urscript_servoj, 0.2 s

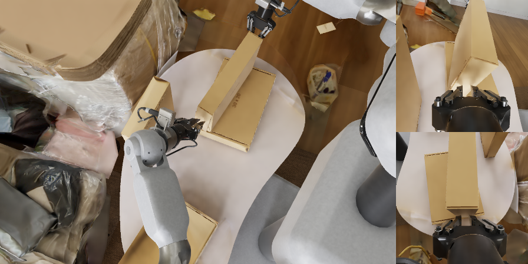R joints -44 28 12 70 -7 13 -84, 405 -471 191, 2 34 -94, 100 0 2, 18. L joints 28 -78 18 -76 1 38 65, 410 -153 176, -15 -69 -70, -97 -3 24, 18. Camera 187 226 1352, 17 -28 -95, -85 -52 0
servoj([-0.7763, 0.4891, 0.2147, 1.2288, -0.1251, 0.2238, -1.4614]) # right
rq_move(204) # right
servoj([0.4899, -1.3638, 0.3161, -1.3277, 0.0260, 0.6600, 1.1382]) # left
rq_move(203) # left

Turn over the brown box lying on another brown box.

servoj([-0.5670, 0.5125, -0.0153, 1.1215, -0.0817, 0.2195, -1.5094]) # right
rq_move(203) # right
servoj([0.4664, -1.3755, 0.3294, -1.2699, -0.0596, 0.6813, 1.1429]) # left
rq_move(204) # left
